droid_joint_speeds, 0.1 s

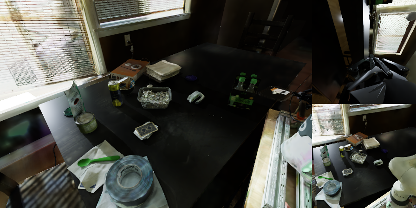R joints -94 63 -22 -109 100 81 -76, 15 -543 35, 91 -38 -16, 14 -6 99, 3. Camera 205 496 530, 49 -63 -60, -80 -60 -3

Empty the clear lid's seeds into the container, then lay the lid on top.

[0.16, -0.05, -0.01, 0.33, -0.15, 0.01, 0.30, 1.00]
